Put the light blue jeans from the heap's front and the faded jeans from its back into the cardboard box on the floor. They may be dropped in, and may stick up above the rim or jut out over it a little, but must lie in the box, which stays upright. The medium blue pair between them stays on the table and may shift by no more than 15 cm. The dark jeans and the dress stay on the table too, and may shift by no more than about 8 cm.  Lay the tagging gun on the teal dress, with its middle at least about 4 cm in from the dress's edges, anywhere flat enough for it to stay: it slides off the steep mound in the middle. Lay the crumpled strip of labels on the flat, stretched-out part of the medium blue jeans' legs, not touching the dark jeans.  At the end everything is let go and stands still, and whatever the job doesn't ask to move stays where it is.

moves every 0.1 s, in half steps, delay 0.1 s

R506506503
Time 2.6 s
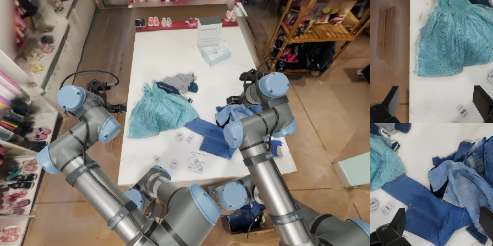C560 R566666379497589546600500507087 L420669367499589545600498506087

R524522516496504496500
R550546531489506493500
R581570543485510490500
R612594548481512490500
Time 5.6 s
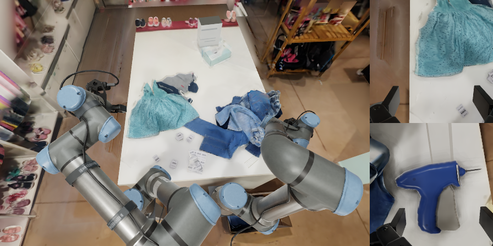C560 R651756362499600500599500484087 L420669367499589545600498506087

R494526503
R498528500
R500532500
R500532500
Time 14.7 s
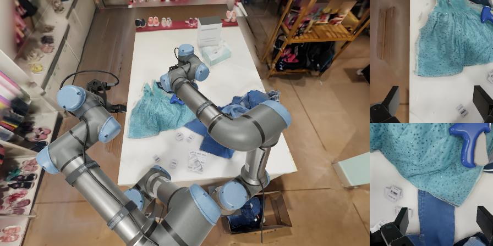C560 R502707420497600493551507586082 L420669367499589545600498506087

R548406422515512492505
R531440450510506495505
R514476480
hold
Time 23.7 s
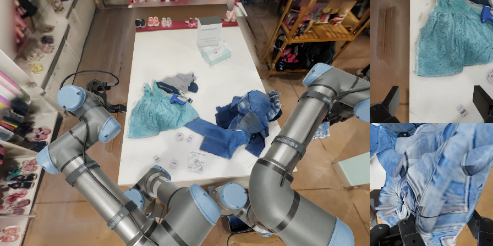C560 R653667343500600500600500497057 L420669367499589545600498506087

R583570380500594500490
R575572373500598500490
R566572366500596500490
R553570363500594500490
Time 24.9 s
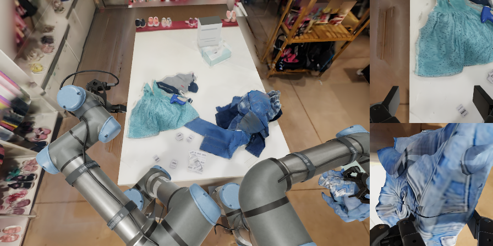C560 R674696287500600500518500402057 L420669367499589545600498506087

hold
hold
hold
hold
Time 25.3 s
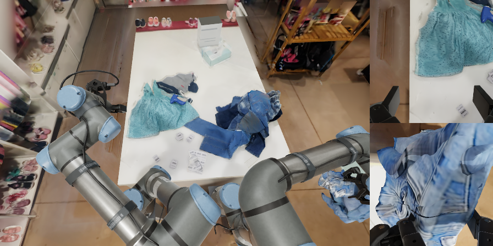C560 R674696287499600500518500402057 L420669367499589545600498506087

hold
hold
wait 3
R500500500500500500530
R500500500500500500530
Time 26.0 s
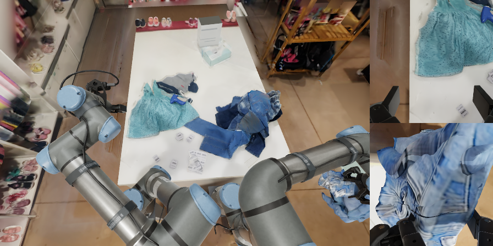C560 R674696287499600500518500402057 L420669367499589545600498506087

R500500500500500500530
R500500500500500500522
R500500500500500500510
hold
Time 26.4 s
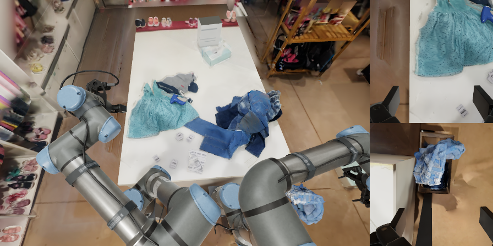C560 R674696287500600500518500402087 L420669367499589545600498506087

hold
hold
hold
hold
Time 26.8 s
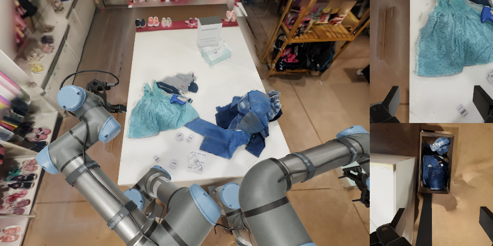C560 R674696287500600500518500402087 L420669367499589545600498506087

hold
hold
hold
hold
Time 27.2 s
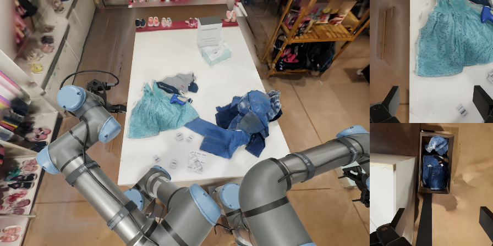C560 R674696287500600500518500402087 L420669367499589545600498506087

hold
hold
hold
hold
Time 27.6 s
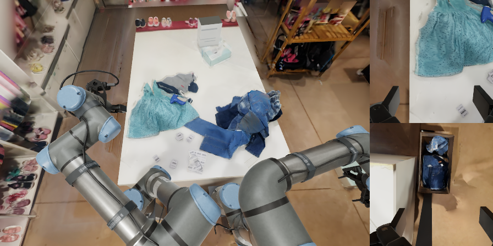C560 R674696287500600500518500402087 L420669367499589545600498506087

hold
hold
hold
hold
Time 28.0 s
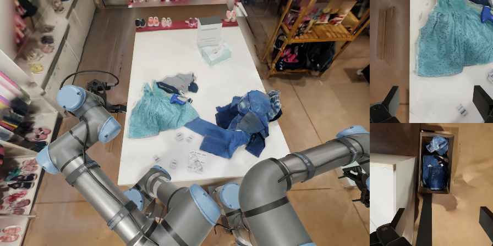C560 R674696287500600500518500402087 L420669367499589545600498506087

R505500510502496500500
R516498538504488504500
R533498583511474509500
R547498632516460516500
R553502673522446520500
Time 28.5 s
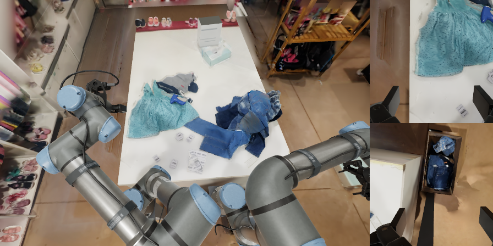C560 R679695300494600505532507405087 L420669367499589545600498506087

R553506709527438523500
R546514738531432525500
R535522762535430526500
R516532776539428526500
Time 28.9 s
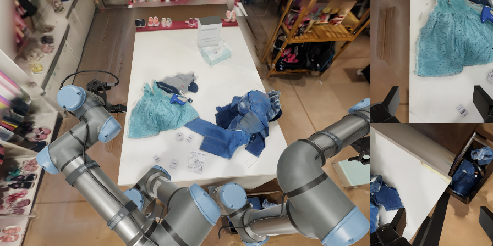C560 R688696342475595518564530430087 L420669367499589545600498506087

R495542782541428528500
R473552783543430527500
R453560769543436525500
R439564748541444524500
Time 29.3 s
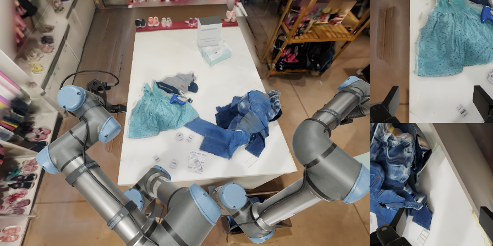C560 R684705394449582525579556475087 L420669367499589545600498506087

R430564721539450522500
R426562687534458520500
R430556652530468517500
R444544611522478514500
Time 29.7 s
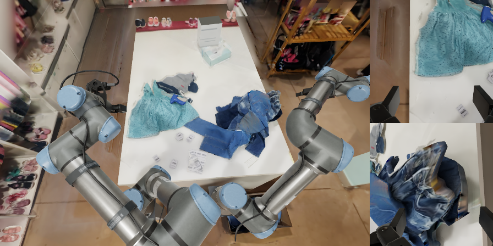C560 R671715431432569526573568511087 L420669367499589545600498506087

R465528566513486509500
R485514526504494504500
R497508506
R500504500
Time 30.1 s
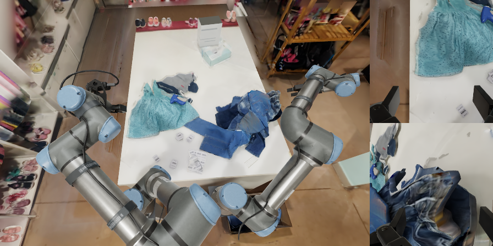C560 R667719439428565526569569519087 L420669367499589545600498506087

hold
hold
hold
R492510503500498500462
R487516505500498500462
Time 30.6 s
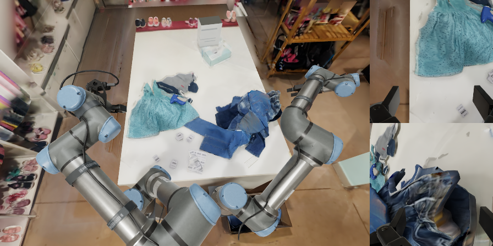C560 R667719439428565526569569519086 L420669367499589545600498506087

R483520508500500500464
R487514507500500500480
R487510507500500500494
R489510505
